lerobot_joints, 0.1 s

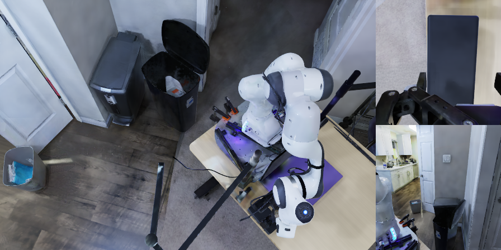R joints 148 19 -4 -131 -9 141 -26, -382 296 74, 20 -2 -98, -4 -100 1, 88. Camera -367 740 1510, 35 -28 -89, -64 -77 -1
{"j1.pos": 147.7, "j2.pos": 19.0, "j3.pos": -3.7, "j4.pos": -131.4, "j5.pos": -8.7, "j6.pos": 141.3, "j7.pos": -26.0, "grip.pos": 100}

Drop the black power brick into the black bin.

{"j1.pos": 147.4, "j2.pos": 25.6, "j3.pos": -4.5, "j4.pos": -130.6, "j5.pos": -9.8, "j6.pos": 146.9, "j7.pos": -25.5, "grip.pos": 100}
